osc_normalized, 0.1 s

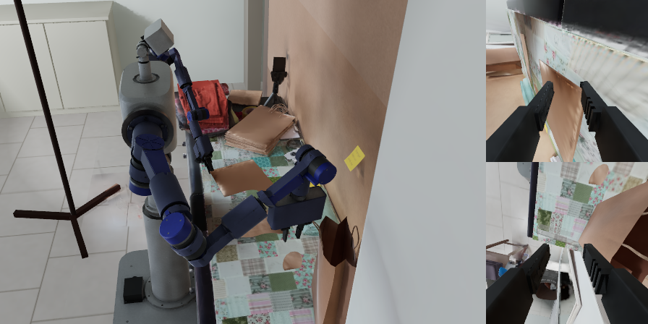R 394 -600 391, -5 6 -100, 97 23 -4, 34. L 223 257 32, 25 -75 -61, -20 58 -79, 26. Camera 125 -1551 1311, 11 82 -56, 99 -14 0

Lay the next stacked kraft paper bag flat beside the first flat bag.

[0.000, 0.000, 0.000, 0.000, 0.000, 0.000, 0.16, -0.027, 0.058, 0.004, -0.001, 0.004, -0.002, 0.33]
